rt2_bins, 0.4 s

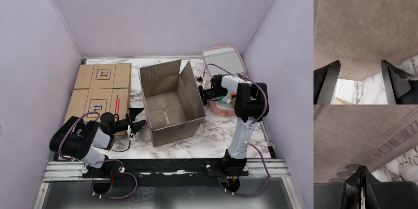R 323 -147 81, -9 96 -27, 76 -11 -64, 0. L 251 112 90, 31 -94 -10, -52 -8 -85, 74. Camera -114 44 854, 49 -1 -87, -1 -100 0

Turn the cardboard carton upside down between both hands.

0 125 135 128 129 129 128 255 129 120 130 128 127 125 38
